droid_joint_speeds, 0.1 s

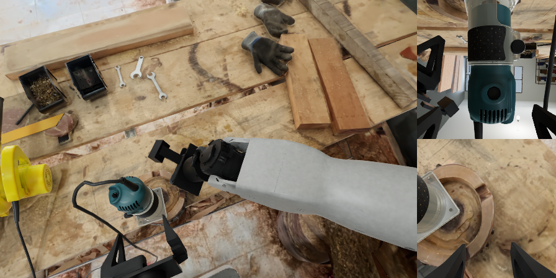R joints -31 -56 64 105 -52 -42 1, 508 -157 115, 34 40 -85, 74 -67 -2, 43. L joints 31 29 -90 -117 -125 2 86, 397 -54 203, 91 -3 -42, 2 100 -2, 89. Camera 324 -163 678, 39 -17 -90, -39 -92 0

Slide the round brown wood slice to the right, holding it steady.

[0.01, -0.04, 0.00, 0.05, -0.02, -0.01, 0.00, 0.50, -0.03, -0.02, -0.01, -0.04, -0.04, 0.00, 0.07, 0.00]
